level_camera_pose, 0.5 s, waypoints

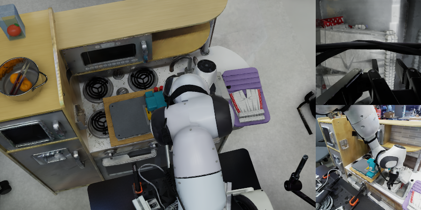R 174 1481 661, 1 100 -7, 23 -7 -97, 30. Camera 1462, 0 91 42, 100 0 0
R544870415501600493523493403030

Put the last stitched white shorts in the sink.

R543864415501600496523496403029
